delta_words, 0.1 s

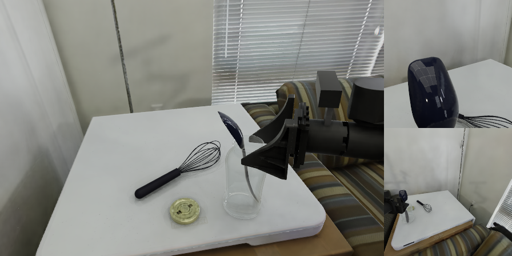R 106 274 375, -93 8 36, 37 1 93, 74. Camera 431, -1 51 86, 100 3 0

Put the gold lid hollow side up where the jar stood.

R right 32 up 15 near 13 tipaway 0
